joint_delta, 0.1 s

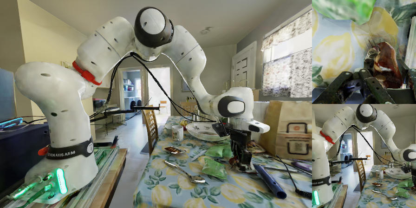R joints 6 46 -3 -96 -1 142 26, 668 42 21, -1 -4 -100, 35 94 -4, 47. Camera 276 -375 347, 6 99 -9, 100 -6 -3

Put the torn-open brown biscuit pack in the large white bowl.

R505454500454500497503459
